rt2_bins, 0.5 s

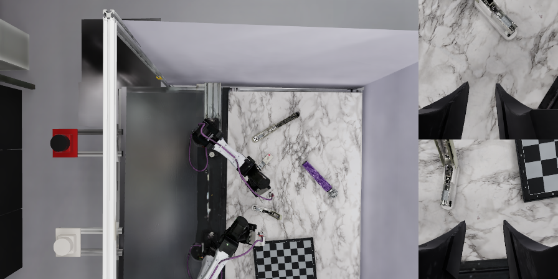R 199 -153 149, 71 -7 -70, -6 -100 4, 48. L 234 48 108, 32 -66 -68, -83 -54 13, 35. Camera 52 286 1995, -3 0 -100, 100 1 -3

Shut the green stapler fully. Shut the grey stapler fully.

0 131 164 105 126 134 117 108 128 151 130 131 128 164 131
